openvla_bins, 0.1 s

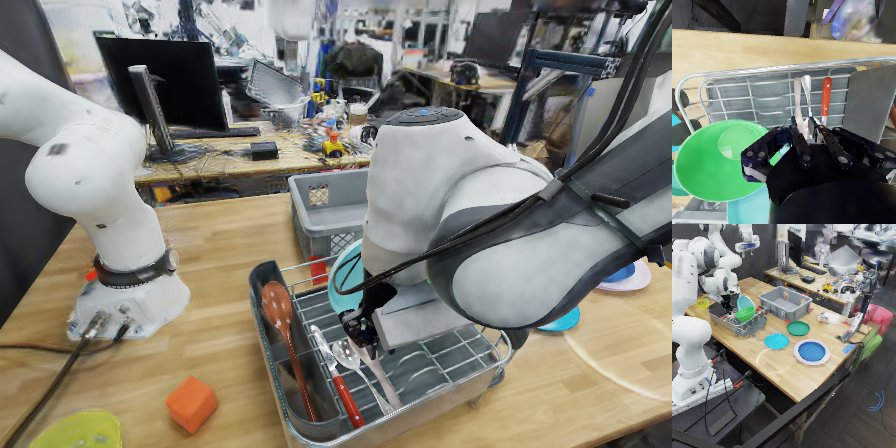R 68 185 487, -3 83 56, -95 15 -28, 25. Camera 545, 2 -83 -56

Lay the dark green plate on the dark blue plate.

136 115 126 129 126 124 72
